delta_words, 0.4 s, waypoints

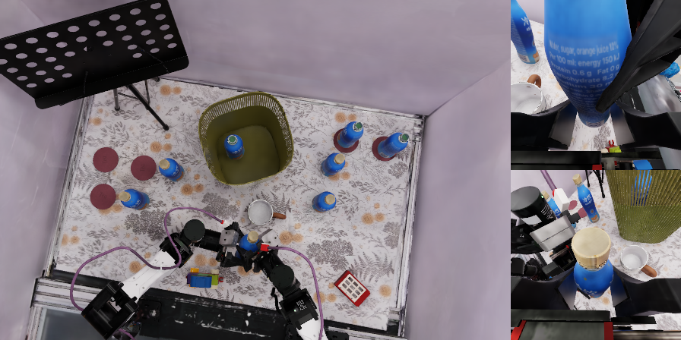R -24 1315 -22, -61 35 71, 79 30 53, 52. L -21 1383 -58, 96 13 -25, -19 -34 -92, 53. Camera 1547, 0 99 14, 100 0 0

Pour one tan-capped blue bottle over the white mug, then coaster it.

R left 2 down 24 away 4 tipnear 34 ccw 3 tipleft 16 close 40 L left 19 up 6 near 21 tipnear 35 tipleft 16 close 40
